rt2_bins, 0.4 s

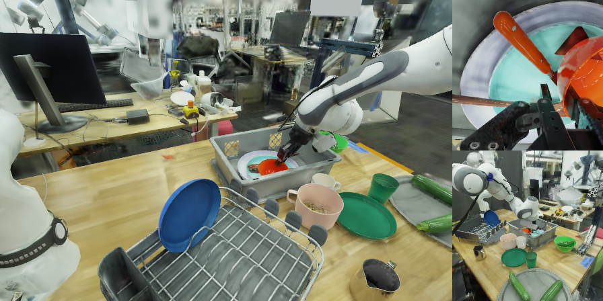R 758 188 64, 17 33 -93, -49 84 21, 22. Camera 161 584 546, 81 -25 -54, -28 -96 2

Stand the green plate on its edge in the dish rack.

0 107 103 166 132 136 110 192
